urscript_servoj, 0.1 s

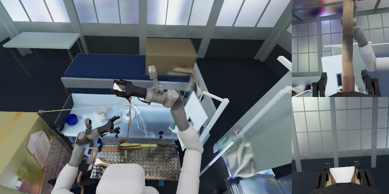R joints 90 20 -33 -81 88 42 27, 394 72 730, 1 96 28, 100 -1 0, 50. L joints -21 40 12 -100 -73 7 -58, 416 102 416, 12 -85 51, -99 -14 0, 71. Camera -57 -58 1140, 69 -1 -72, 1 -100 2
servoj([1.5629, 0.3534, -0.5794, -1.4175, 1.5385, 0.7330, 0.4676]) # right
rq_move(78) # right
servoj([-0.3752, 0.6970, 0.2060, -1.7528, -1.2666, 0.1232, -1.0170]) # left
rq_move(5) # left

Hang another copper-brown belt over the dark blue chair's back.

rq_move(225) # right
servoj([-0.4781, 0.6063, 0.2980, -1.7027, -1.2479, 0.1432, -1.0336]) # left
rq_move(0) # left
